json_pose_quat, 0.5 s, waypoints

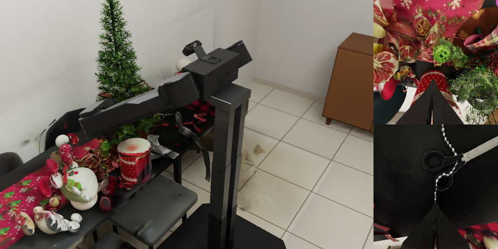R 599 -367 778, 2 10 -99, 98 -20 0, 0. L 535 245 935, 7 1 -100, 27 -96 1, 0. Base. Camera -711 1196 2069, 51 -65 -56, -78 -62 0
{"right": {"position": [0.599, -0.367, 0.778], "rotation": [0.032, -0.773, -0.632, -0.041], "gripper": 0.000}, "left": {"position": [0.535, 0.245, 0.935], "rotation": [0.002, 0.990, 0.135, 0.034], "gripper": 0.000}, "base": [0.000, 0.000, 0.000]}

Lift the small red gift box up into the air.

{"right": {"position": [0.602, -0.363, 0.780], "rotation": [0.031, -0.769, -0.637, -0.045]}, "left": {"rotation": [0.002, 0.990, 0.135, 0.032]}, "base": [0.000, 0.000, -0.001]}
